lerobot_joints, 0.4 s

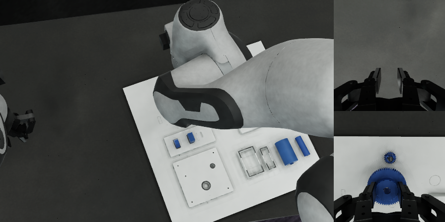R joints 9 21 8 -129 -5 149 -35, 517 -94 67, 0 0 -100, 18 -98 0, 31. L joints 14 -10 -9 -148 -2 139 -48, 430 290 181, 0 0 -100, 18 -98 0, 26. Camera 157 26 1007, 31 -6 -95, -18 -98 0
{"right_j1.pos": 8.6, "right_j2.pos": 20.8, "right_j3.pos": 7.5, "right_j4.pos": -129.2, "right_j5.pos": -5.2, "right_j6.pos": 149.3, "right_j7.pos": -35.1, "right_grip.pos": 36, "left_j1.pos": 14.3, "left_j2.pos": -9.8, "left_j3.pos": -9.1, "left_j4.pos": -148.3, "left_j5.pos": -2.3, "left_j6.pos": 138.6, "left_j7.pos": -48.2, "left_grip.pos": 30}

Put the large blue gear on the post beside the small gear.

{"right_j1.pos": 8.9, "right_j2.pos": 21.7, "right_j3.pos": 7.4, "right_j4.pos": -129.0, "right_j5.pos": -5.5, "right_j6.pos": 150.6, "right_j7.pos": -34.5, "right_grip.pos": 0, "left_j1.pos": 14.3, "left_j2.pos": -9.8, "left_j3.pos": -9.1, "left_j4.pos": -148.3, "left_j5.pos": -2.3, "left_j6.pos": 138.6, "left_j7.pos": -48.2, "left_grip.pos": 31}
